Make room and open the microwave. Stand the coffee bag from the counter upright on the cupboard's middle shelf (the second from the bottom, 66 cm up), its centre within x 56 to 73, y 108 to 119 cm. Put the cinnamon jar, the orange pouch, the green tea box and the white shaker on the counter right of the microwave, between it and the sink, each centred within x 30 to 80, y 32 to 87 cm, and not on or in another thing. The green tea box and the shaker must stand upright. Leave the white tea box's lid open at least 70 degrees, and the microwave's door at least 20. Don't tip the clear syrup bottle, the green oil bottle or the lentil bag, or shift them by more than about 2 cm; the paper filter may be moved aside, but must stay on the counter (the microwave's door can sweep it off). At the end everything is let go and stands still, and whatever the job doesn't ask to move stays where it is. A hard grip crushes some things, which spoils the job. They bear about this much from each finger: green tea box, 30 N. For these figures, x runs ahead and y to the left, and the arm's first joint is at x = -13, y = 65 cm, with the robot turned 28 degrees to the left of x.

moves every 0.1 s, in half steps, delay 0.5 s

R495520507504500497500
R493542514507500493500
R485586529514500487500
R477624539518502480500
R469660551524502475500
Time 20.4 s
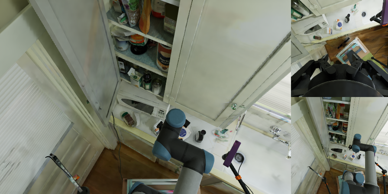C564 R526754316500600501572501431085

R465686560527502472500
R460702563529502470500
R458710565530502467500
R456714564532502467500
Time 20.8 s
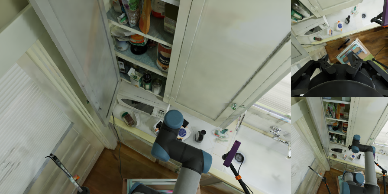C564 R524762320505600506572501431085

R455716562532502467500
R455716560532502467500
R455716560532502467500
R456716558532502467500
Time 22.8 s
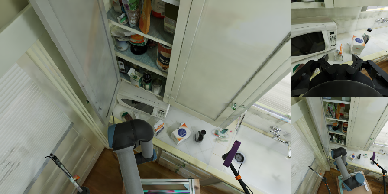C564 R502880362561554558569500428085

R498512498
R499508496
R499504496
R499504496
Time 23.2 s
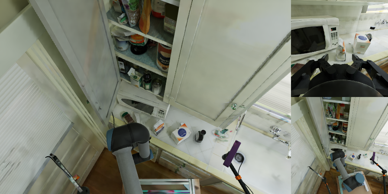C564 R501890365564547561569501427085

R499502496
hold
hold
hold
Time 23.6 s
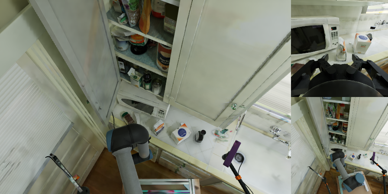C564 R500891365564546561569500427085

hold
R515510511
R527522523
R549540543
R569556562
R582564573
R587568580
R585564579
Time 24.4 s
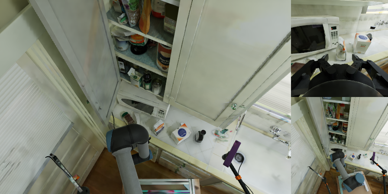C564 R501892365564546561569500428085

R580558574
R567546562
R555536550
R537524533
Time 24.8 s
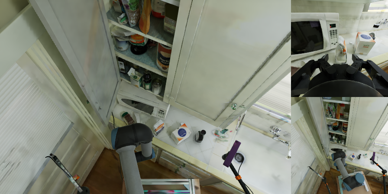C564 R509898372564547561569500428085

R525514522
R515508511500502502460
R507504507500502502460
R505502503500502500460
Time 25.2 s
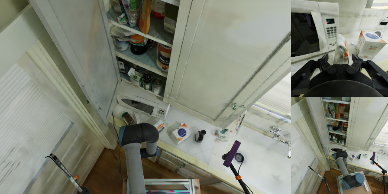C564 R517905380564547561569500428085

hold
R500500500500500500460
R498500498500500500460
R498500498500500500460
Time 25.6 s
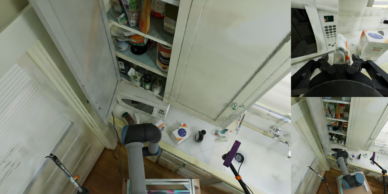C564 R520907382564547561569500427081

R498500498500500500460
R498500498500500500460
hold
hold
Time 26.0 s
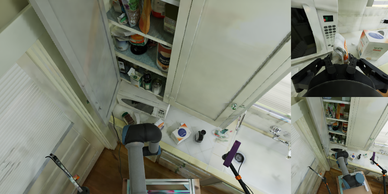C564 R521907383564547560568500427057

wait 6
R500476500
R500450500
R497402505
R492358512500498500490
R480318524500494500490
R472292534500492500490
R463276542502490500490
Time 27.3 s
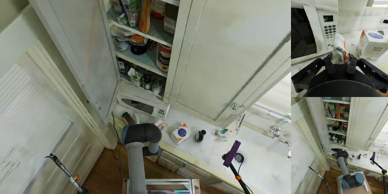C564 R520906382565547560568500427057

R456268547502488500490
R455264550502486500490
R453262550502486500490
R454262548502488500490
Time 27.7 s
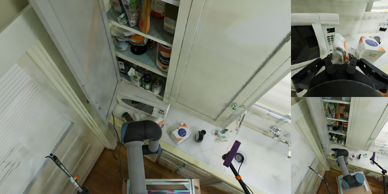C564 R519890384564547561569499428057

R456260545500488500490
R460258543500488500490
R463258540500490500490
R467256537502490502490
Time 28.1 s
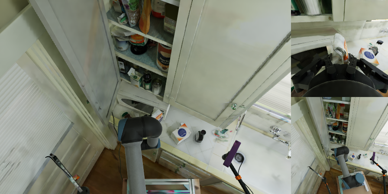C564 R514863389561547564573499431057

R468256533502490502490
R470254533502492500490
R471254530502492500490
R471254528502492500490
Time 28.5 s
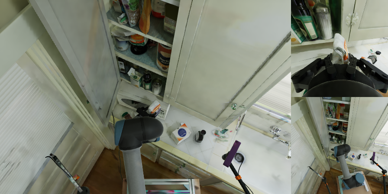C564 R509835395557547567576499435057

R471252530502492500490
R471252530502492500490
R471250530502492500490
R468250533502490500490
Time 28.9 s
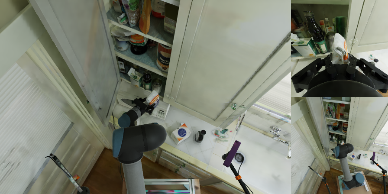C564 R505807399555547569578500438057

R466250535502490500490
R445270560502484502490
R425290582502478502490
R436334617502478502490
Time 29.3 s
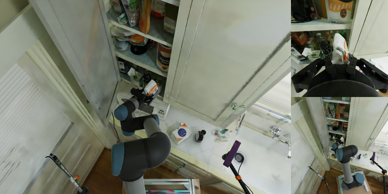C564 R501775403553547571581499441057

R451372642502478500490
R490416653502484500490
R525452658502488500490
R554476659502494500490
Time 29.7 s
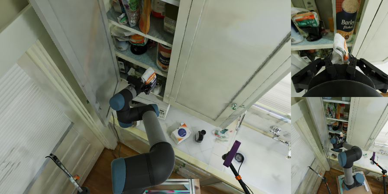C564 R495749410548548574584499446057

R570492655
R573500642
R570506629
R556512599
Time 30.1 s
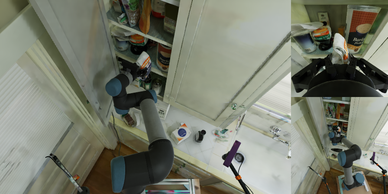C564 R491739425543548577588500452057

R543516573
R530512547
R520506527
R511500516502500500518
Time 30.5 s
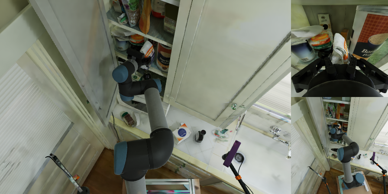C564 R498739442542547578588500453057

R508500509500500500518
R507498507500500500518
R507498505500500500518
R507498503500500500518
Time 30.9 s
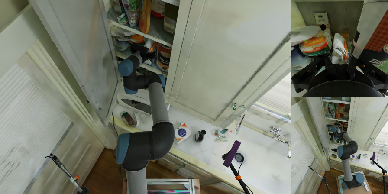C564 R503741450542547578588500453057

R504498501500500500505
hold
hold
hold
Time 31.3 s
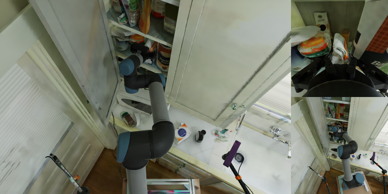C564 R503741451541547578588500453069

hold
hold
hold
hold
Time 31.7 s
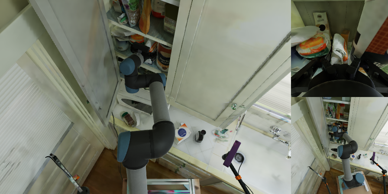C564 R504741451542547578588500453074

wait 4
R488496480
R478496460
R458494423
R442492393
R433478369502498500466
R428466353502494500466
R448420363504482499466
R468380380506472499490
R496338409510460498474
R515310430512452498488
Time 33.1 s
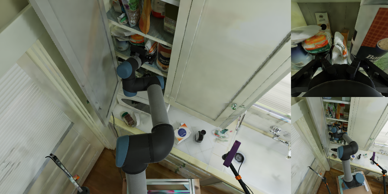C564 R498739440541547578588500453074

R530292447512448498500
R538282456512446498500
R543278459512444498500
R545274460512444498500
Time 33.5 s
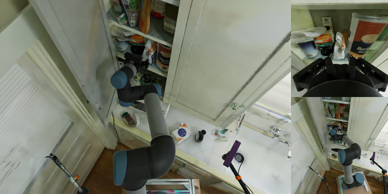C564 R493729427535546582592500460040

R544282463512446498500
R542290463512450498500
R537316468512456498500
R533340471510462498500
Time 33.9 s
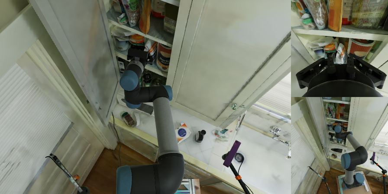C564 R497701420514541590599501484040

R526374478508470498500
R521402484506476499500
R514436489504484499500
R509460492504490499500
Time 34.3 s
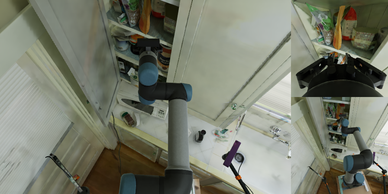C564 R502677416495537593600501505040

R505476497
R504486497
R504492499
R504494499
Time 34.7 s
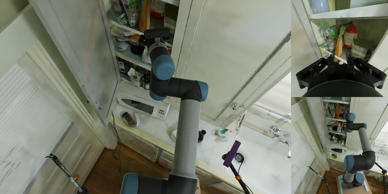C564 R504665414485535592599500516040

R504496499
hold
hold
hold
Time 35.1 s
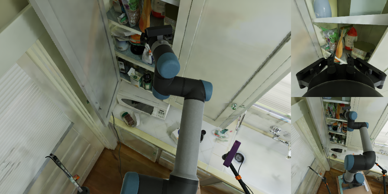C564 R504663414483534593598500518040

hold
hold
R491504518498506500500
R485508536498510500500
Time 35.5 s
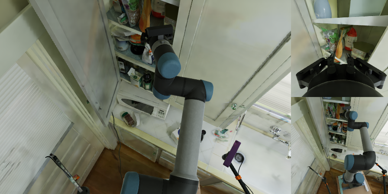C564 R505662414484534593598500518040

R474514564498518500500
R464520587498522500500
R463522601500522500500
R465520609500520500500
R472518605500516502500
R478514602500510502500
R485512587500506502500
R488510572
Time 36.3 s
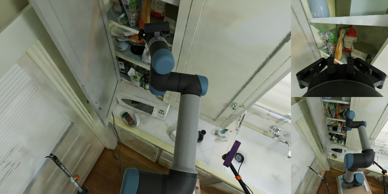C564 R502663423492534594600499509040

R491510549
R494510532
R496510519498500500460
R496510511498500500460
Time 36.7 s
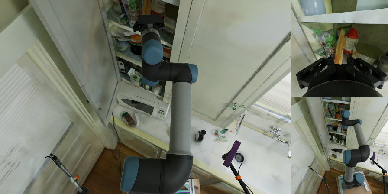C564 R499664433496534594600500504040

R495510507498500500460
R495510505
R496508503498500500469
R498504500498500500482
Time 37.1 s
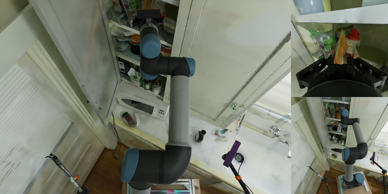C564 R499664438497533594600500503040

R500504500498500500488
R502504500498500500488
R502504502500500500488
R502504502
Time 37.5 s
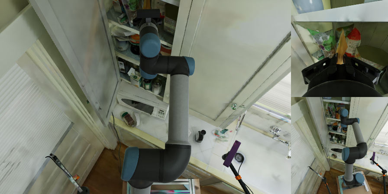C564 R498665439497534594600500503012

R502504502
R502504500
R502504500
R504494487
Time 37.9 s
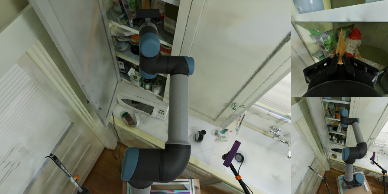C564 R498665439497534594600500504012

R503484473
R504484448
R506484425
R505486422
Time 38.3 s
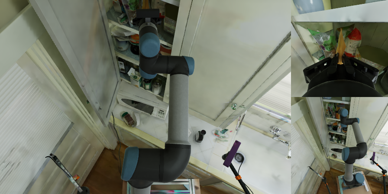C564 R498665439497533594600500504011

R506488425
R505490444
R505490462
R504490477
R503490485
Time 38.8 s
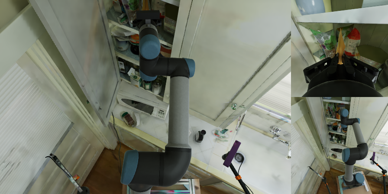C564 R498664434496534594600500504011

R502490489
R502490491
R503490493
R503492495
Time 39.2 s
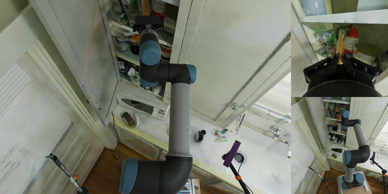C564 R498664428496535594600500504011

R502494498
hold
hold
hold
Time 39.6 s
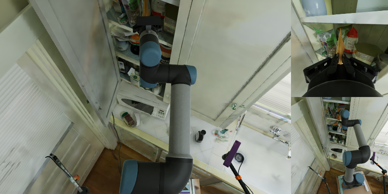C564 R499663427497534594600500504011

hold
R494502479
R489502455
R481508406498502500490
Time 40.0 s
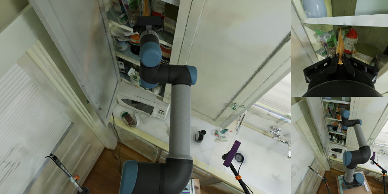C564 R499662427497534594600500504011

R475514364
R490548339498510500490
R508580325498518502490
R539622337499528504490
R563654355499536504490
R580674370499540506490
R591686382499542506490
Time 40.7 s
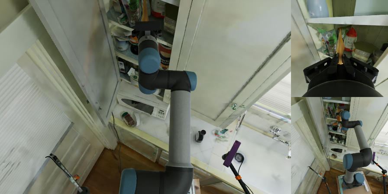C564 R497663415497534594600500503011

R598692389499544506490
R603696392497544507490
R606698395497546507490
R608698399497546507490
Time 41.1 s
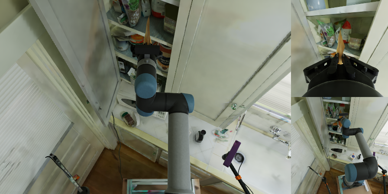C564 R502678396508535593600501491011

R611698402497546507490
R614698406499546506490
R617698411499546506490
R620698417499546506490
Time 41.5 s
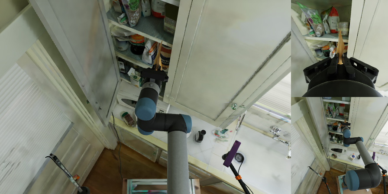C564 R515703382526536590596504471011

R623700422497546507490
R624700428497546507490
R628700434497546507490
R630700437497548507490
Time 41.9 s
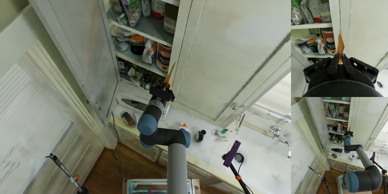C564 R527724372540537584589506455011

R633700443497548507490
R636700446497548507490
R637700450497546507490
R637700452497546507490
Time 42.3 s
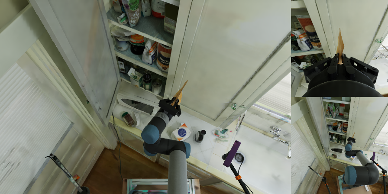C564 R544750363555539574578508437011

R637700452497546507490
R637700452497546507490
R637700452497546507490
R638700454499546506490
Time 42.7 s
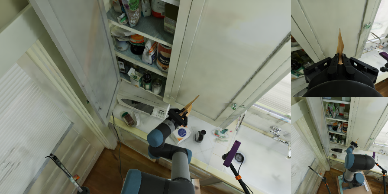C564 R558771358566541563566509425011

R638700454499546506490
R638700456499546506490
R638700456499546506490
R636700457499546506490
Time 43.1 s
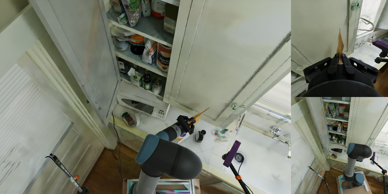C564 R577797352577544547548510413011

R636700457499546506490
R636700455497546507490
R636700455497548507490
R636700455497548507490
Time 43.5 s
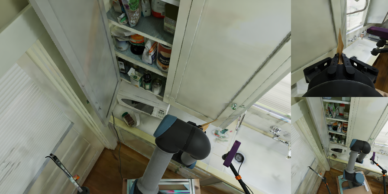C564 R592818348582546534533510406011

R636700455497548507490
R636700455497546507490
R628698458499542504490
R623696461499538504490
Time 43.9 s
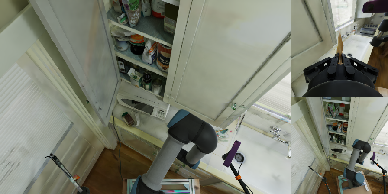C564 R608841343586548517514510402011

R606688467498528502490
R591680474498520502490
R564658481498512502490
R542640486498508502490
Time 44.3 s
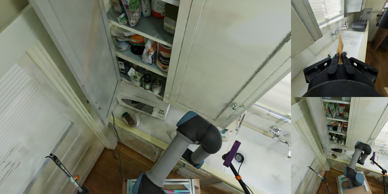C564 R625865338586550500494510401010

R511612492
R487588496
R473568499
R465554501
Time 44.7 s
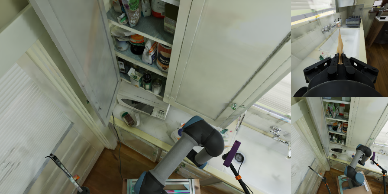C564 R637886335585551490483509402010

R472538502
R478528500
R484520499500498500526
R489516498498498500526
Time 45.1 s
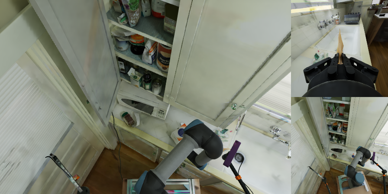C564 R639898334585551489481509402011

R491514498498498502526
R494512499498500502526
R494510499498500502521
R494508499500500502507
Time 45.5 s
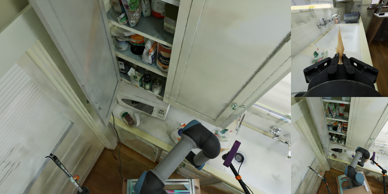C564 R636902334585551489481509402010

R496506499
hold
hold
hold
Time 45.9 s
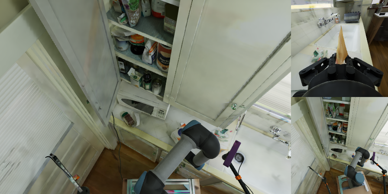C564 R636903334585551489482509402037

hold
hold
hold
hold
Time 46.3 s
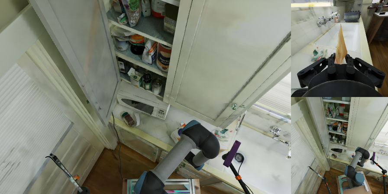C564 R635904334585552489482509402036

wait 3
R480486504
R460474506
R424450517498496498540
R395432527498492498540
R369410549494482499540
R352394564492472500540
R339380581489464498540
R333372592489456498527
R330368599487452498513
